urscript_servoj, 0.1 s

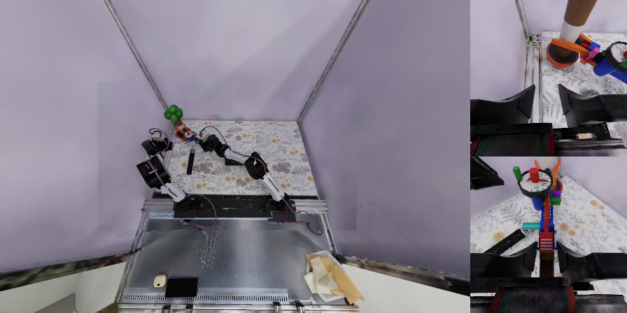R joints 52 142 116 5 -1 0, 425 238 112, 57 75 -34, 79 -61 -1, 46. L joints 36 101 54 24 36 10, 431 508 120, 95 -4 -31, -1 -100 8, 53. Camera -175 -4 972, 50 0 -87, 1 -100 0
servoj([0.9038, 2.4738, 2.0199, 0.0930, -0.0121, 0.0054]) # right
rq_move(121) # right
servoj([0.6369, 1.7676, 0.9442, 0.4180, 0.6355, 0.1662]) # left
rq_move(101) # left

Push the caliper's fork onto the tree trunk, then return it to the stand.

servoj([0.8994, 2.3225, 1.7867, 0.2173, -0.0181, 0.0111]) # right
rq_move(255) # right
servoj([0.6369, 1.7676, 0.9442, 0.4180, 0.6346, 0.1662]) # left
